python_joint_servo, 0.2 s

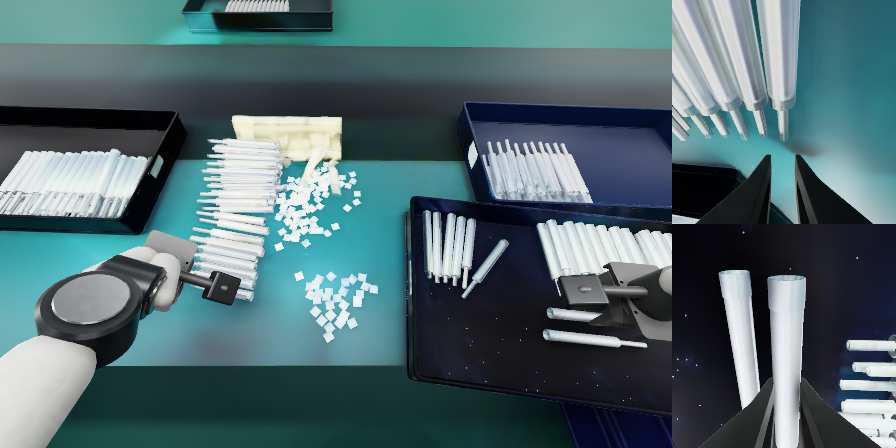R joints -51 44 -64 -86 -8 36 -62, 474 -246 48, -2 -1 -100, 99 -12 -1, 15. L joints -42 43 -46 -60 -50 3 -54, 552 444 44, 26 38 -89, -95 26 -17, 15. Camera 379 168 488, 52 -2 -85, -2 -100 1
right.servo_j([-0.888, 0.773, -1.125, -1.497, -0.141, 0.631, -1.087])
right.gripper.move(0.015)
left.servo_j([-0.727, 0.758, -0.795, -1.052, -0.877, 0.048, -0.937])
left.gripper.move(0.015)

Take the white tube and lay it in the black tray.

right.gripper.move(0.000)
left.servo_j([-0.724, 0.754, -0.784, -1.042, -0.877, 0.028, -0.931])
left.gripper.move(0.014)
